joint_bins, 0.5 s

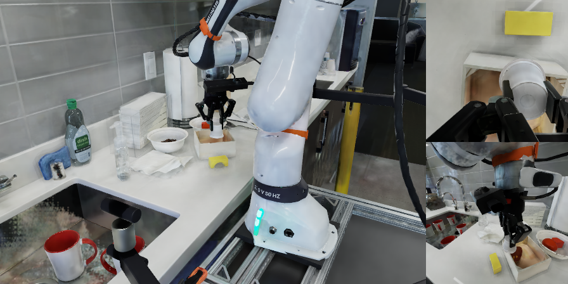R joints 9 -12 -49 -153 -18 143 15, 318 -255 121, -3 -1 -100, 66 75 -3, 32. Camera -239 672 526, 48 -78 -39, -85 -52 0

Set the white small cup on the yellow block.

113 114 139 113 115 128 138 0
